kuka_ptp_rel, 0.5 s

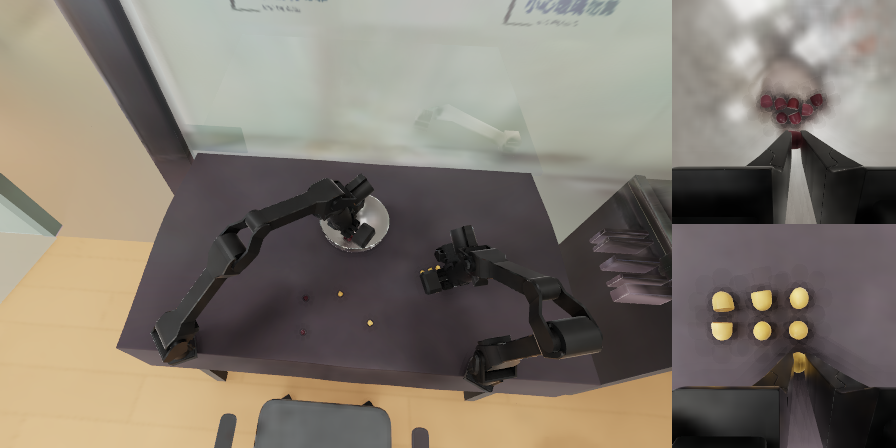R joints -50 83 35 -27 -1 -6, 252 -320 15, 25 8 -96, 34 -94 1, 8. L joints 17 139 127 -61 -4 -14, 361 -20 80, 25 -18 -95, -57 -82 1, 6. Camera -193 -19 936, 56 3 -83, 8 -100 1

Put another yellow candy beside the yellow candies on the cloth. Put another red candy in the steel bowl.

R: PTP_REL {A1 -0.11, A2 0.10, A3 0.09, A4 0.01, A5 -0.08, A6 -0.13}
R: GRIP(7.7)
L: PTP_REL {A1 0.41, A2 1.75, A3 -1.33, A4 2.85, A5 -0.41, A6 -1.24}
L: GRIP(7.3)
